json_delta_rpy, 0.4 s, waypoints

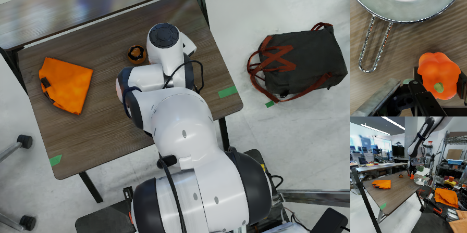R 632 -81 40, 0 0 -100, 38 92 0, 40. Camera 277 20 1198, 20 -7 -98, -34 -94 0

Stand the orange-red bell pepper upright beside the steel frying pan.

{"arm": {"rotation": {"roll": 0.3, "pitch": 0.2, "yaw": -0.5}, "grip": 0.80}}
